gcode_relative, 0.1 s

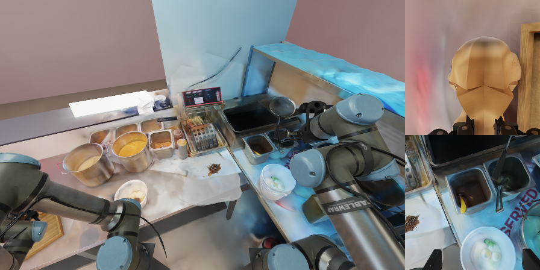R 380 -369 441, 50 -1 -87, -2 -100 0, 87. L 180 911 63, 48 46 -75, -54 -51 -67, 21. Camera -81 -22 935, 70 4 -71, 4 -100 -1

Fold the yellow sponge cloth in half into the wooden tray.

T2 G91 G1 X-5.9 Y-5.2 Z-0.8 A0.0 B0.0 C0.0 S0.4
